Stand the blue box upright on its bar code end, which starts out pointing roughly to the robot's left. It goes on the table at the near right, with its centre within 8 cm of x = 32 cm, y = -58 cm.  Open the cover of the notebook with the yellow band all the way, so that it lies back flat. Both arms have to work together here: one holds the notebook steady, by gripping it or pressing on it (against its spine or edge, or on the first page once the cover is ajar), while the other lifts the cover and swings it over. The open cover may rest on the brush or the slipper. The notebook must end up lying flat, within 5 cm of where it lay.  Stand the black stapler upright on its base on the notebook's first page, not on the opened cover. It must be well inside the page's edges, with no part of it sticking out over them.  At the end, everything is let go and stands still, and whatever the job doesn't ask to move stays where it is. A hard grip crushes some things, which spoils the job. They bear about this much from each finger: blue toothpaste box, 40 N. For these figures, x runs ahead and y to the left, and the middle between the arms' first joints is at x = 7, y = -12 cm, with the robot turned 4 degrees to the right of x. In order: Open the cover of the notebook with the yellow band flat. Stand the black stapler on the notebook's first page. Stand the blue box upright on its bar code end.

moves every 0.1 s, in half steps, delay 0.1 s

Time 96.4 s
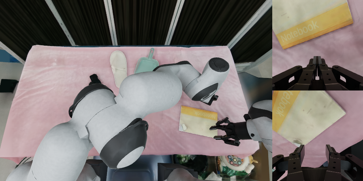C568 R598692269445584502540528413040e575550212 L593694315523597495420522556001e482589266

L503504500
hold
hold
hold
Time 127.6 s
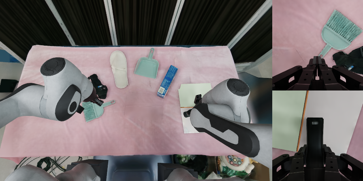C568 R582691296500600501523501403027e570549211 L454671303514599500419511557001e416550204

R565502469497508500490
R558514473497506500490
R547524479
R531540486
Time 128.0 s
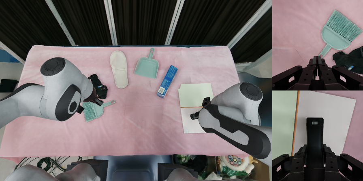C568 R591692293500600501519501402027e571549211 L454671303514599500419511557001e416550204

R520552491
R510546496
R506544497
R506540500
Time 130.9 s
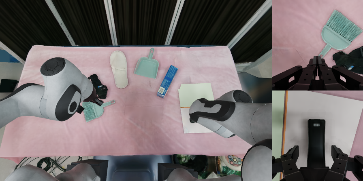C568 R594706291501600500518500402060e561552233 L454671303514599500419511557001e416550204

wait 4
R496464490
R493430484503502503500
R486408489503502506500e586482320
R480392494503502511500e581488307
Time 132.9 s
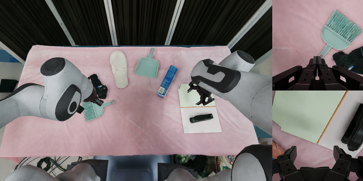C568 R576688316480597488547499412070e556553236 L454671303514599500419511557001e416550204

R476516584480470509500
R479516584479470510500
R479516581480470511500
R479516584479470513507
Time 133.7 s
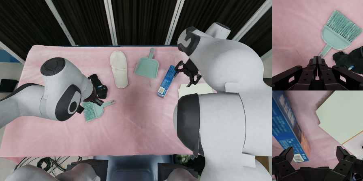C568 R563689340473591469572497431079e544569263 L454671303514599500419511557001e416550204

R479512584482474513500
R490512564484480507500
R493510555486484506506
R497508548487486507506
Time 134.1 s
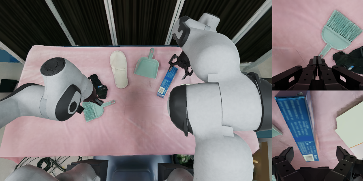C568 R558690351472587460580498440080e544580273 L454671303514599500419511557001e416550204

R497504542487486507500
R500502540489488506500
R503502534490490504500
R506502528492492503500
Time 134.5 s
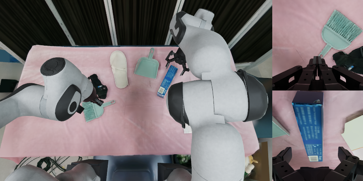C568 R555690356472585455584500446085e546588279 L454671303514599500419511557001e416550204

R507500524492494503500
R507500521493494501500
R507500521493494501500
R507500518493496501500
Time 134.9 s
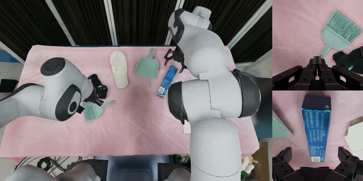C568 R554691360472584453586501450085e547593282 L454671303514599500419511557001e416550204

R510498513493498501500
R511498508494500500500
R514498503
R514498500
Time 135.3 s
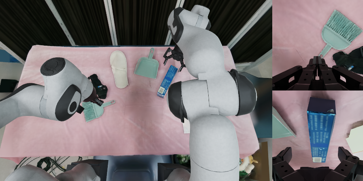C568 R553691362472583452587501451085e548596283 L454671303514599500419511557001e416550204

R513496499494500497500
R513496499494500497500
R511498500
R511500500
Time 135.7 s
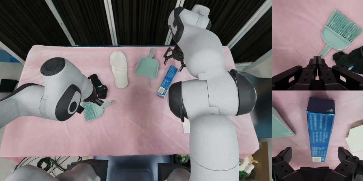C568 R554690362472582451587501451085e549597284 L454671303514599500419511557001e416550204

R507500499
R504500499
hold
hold
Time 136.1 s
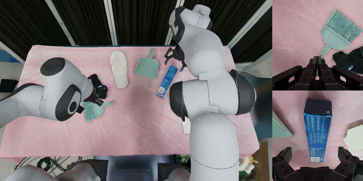C568 R555691362472582450587500452085e550598284 L454671303514599500419511557001e416550204

hold
hold
hold
hold
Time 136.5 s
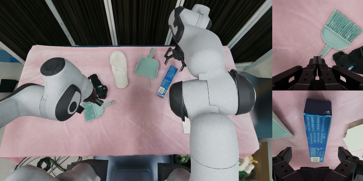C568 R555691362473582450587499451085e550598284 L454671303514599500419511557001e416550204

R499514490500502500500
R497530483500504500500
R496544476501504501495
R494556475501506501495
R491562477
R490564482
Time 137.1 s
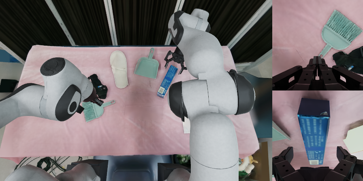C568 R555696359472581448586498450080e549598284 L454671303514599500419511557001e416550204

R489566486504502501500
R489566489507502501500
R491550494507502501500
R493532499507500504500
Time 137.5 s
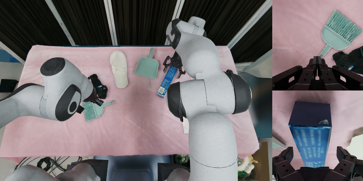C568 R554704356472581448586497449080e549600285 L454671303514599500419511557001e416550204

R493516501507500504460
R494508506507500504460
R494506506507500504460
R494506506507500504463
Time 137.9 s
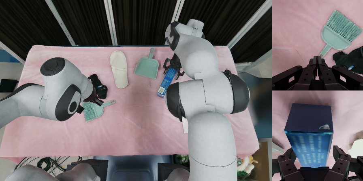C568 R554706356472581448586496449062e548600285 L454671303514599500419511557001e416550204

R496506501507500504473
R499504499506500503481
R496506499504500501487
R496506499503500500487
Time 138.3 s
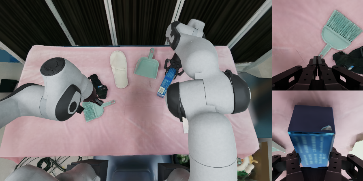C568 R554706356471581450586499449043e548600285 L454671303514599500419511557001e416550204

R496506499503500500487
R496508499
R496508499
R496508499
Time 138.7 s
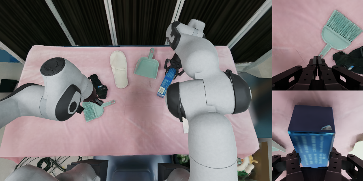C568 R554706356471582450586500449044e548599285 L454671303514599500419511557001e416550204

R496508499
R497464497500502497490
R499420496
R503388486499508493490
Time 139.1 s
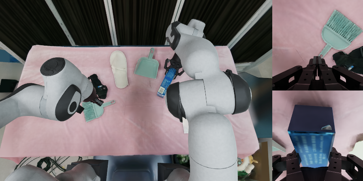C568 R554706357471582451586500449043e548598284 L454671303514599500419511557001e416550204

R511366475497512486490
R522370452493520479490
R531384435491526472490
R535406419489532466490
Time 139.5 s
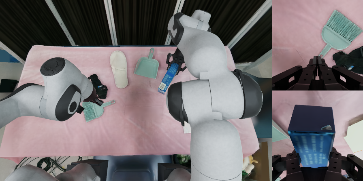C568 R555691356473585455583496444043e546589279 L454671303514599500419511557001e416550204

R538424414489536460490
R538436414490538459490
R538440414491538458490
R539438415493540456490
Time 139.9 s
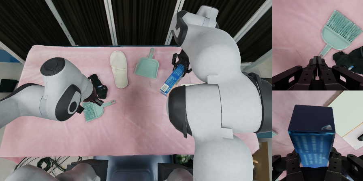C568 R560681347481587455571481432043e543577270 L454671303514599500419511557001e416550204

R541436416494540458490
R539434418496540456490
R539434418496540456490
R539434421496540456490
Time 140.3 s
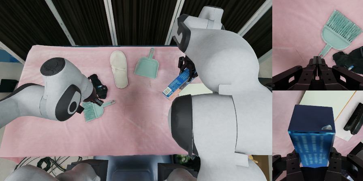C568 R566674337491589455551466421043e542568260 L454671303514599500419511557001e416550204

R538436422497540458490
R539436423497538458490e539442415
R541436425497538458490
R544440425497540458490
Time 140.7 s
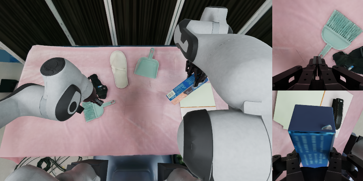C568 R571667326501589454528456415043e544560250 L454671303514599500419511557001e416550204

R544442425498540456490
R546446422498540456490
R546448419496540456490
R546452416496540456490
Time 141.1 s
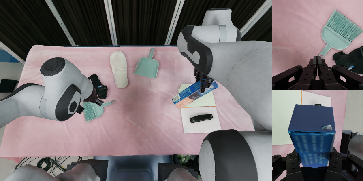C568 R577661317510587452503452412043e550555241 L454671303514599500419511557001e416550204

R549456414496540456490
R552460414496542456490
R553464412497542455490
R555468411497542455490
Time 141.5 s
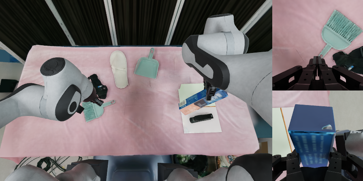C568 R583658306518584448477452415043e556552232 L454671303514599500419511557001e416550204

R556472409496540453490
R559478409496540453490
R562482409496540453490
R565486409497542452490
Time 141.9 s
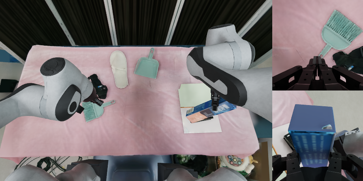C568 R589658293524578443454457422043e563550226 L454671303514599500419511557001e416550204

R568488409497542452490
R569488408497542452490
R570488409497540452490
R569488411497540449490
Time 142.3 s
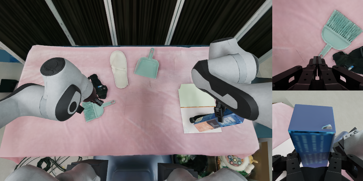C568 R596660280527572436433467434043e567550221 L454671303514599500419511557001e416550204

R569486411497540449490
R563496416497540449490
R561506422496538451490e496500499
R552528436496534453490
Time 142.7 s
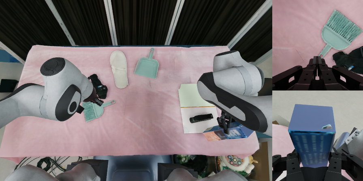C568 R603663267528566430416480449043e569550218 L454671303514599500419511557001e416550204

R546542453497530458490
R540540474497522463490
R537538489494514469490
R533534496494510475490
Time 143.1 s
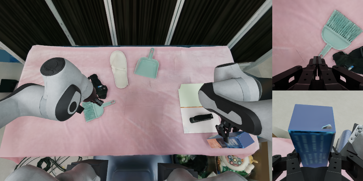C568 R606671259526562426409492460043e567550221 L454671303514599500419511557001e416550204

R530530501496510479490
R530520501496510482490
R528514503496508484490
R527510504497508486490
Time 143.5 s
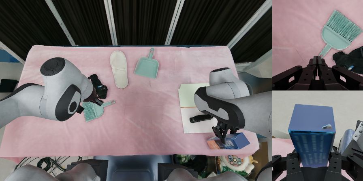C568 R606677258528560425408495462043e563551229 L454671303514599500419511557001e416550204

R525502506499506487490
R525506506499506487490
R525512506499504487490
R525512506499504487490
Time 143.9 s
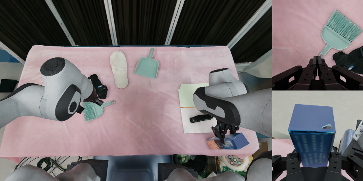C568 R606678258528559424407496463043e561551231 L454671303514599500419511557001e416550204

R525518506499504487490
R525524506500504489490
R527524504500504489490
R525524503500504489490
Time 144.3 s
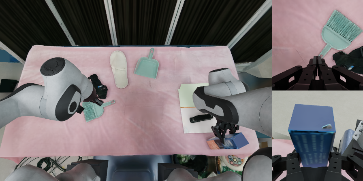C568 R606678259527558424407496464043e561552232 L454671303514599500419511557001e416550204

R525524503501502490490
R525524503501502490490
R527524501501502490490
R527524501501502490490
R527524501501502490490
R527524501501502490490
R525524503501502490490
R518504501501502490490
R510484501501502490490
R516484510501502490490
R518484515501502490490
R520482517501502490490
R520486517501502490490
R520490517501502490490
R520494517501502490490
R520498517501502490490
R520504517501502490490
R520508517501502490490
R520508517501502490490
R520508517501502490490
R521508515501502490490
R521508515501502490490
R521508515501502490490
R521508515501502490490
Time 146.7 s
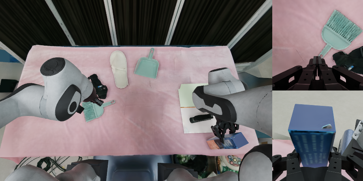C568 R606678259527558423407497464043e560552233 L454671303514599500419511557001e416550204

R521508515501500490490
R521508515501500490490
R521484515501500490490
R521462515501500490490
R523462517501500490490
R526460517501500490490
R526462514499502490490
R525464511497502489490
R527466507497502489490
